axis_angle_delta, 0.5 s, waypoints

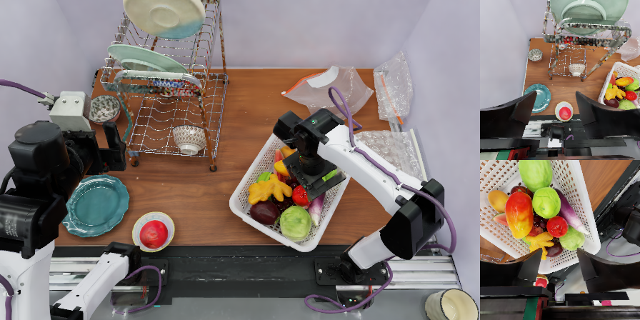R 192 -164 172, 7 -26 -96, -87 -49 7, 78. L 185 295 388, 91 0 -42, -1 -100 -1, 86. Camera -171 13 954, 49 -1 -87, 0 -100 1

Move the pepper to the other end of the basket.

right position: 0.8 -0.6 -2.8; rotation: 0.25 -0.83 -0.51 4.4; gripper: 7.6
